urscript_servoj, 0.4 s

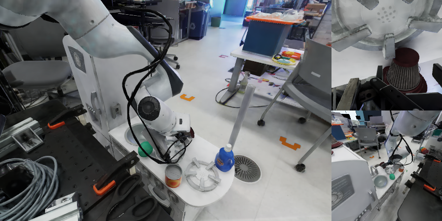R joints 24 87 -25 -74 147 158 -105, 686 4 51, 61 12 -79, 8 98 21, 79. Camera 232 -334 595, 59 56 -59, 70 -71 3
servoj([0.4247, 1.5195, -0.4359, -1.2940, 2.5619, 2.7563, -1.8284])
rq_move(24)

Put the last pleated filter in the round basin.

servoj([0.3704, 1.5742, -0.3875, -1.1717, 2.4924, 2.8234, -1.7844])
rq_move(25)
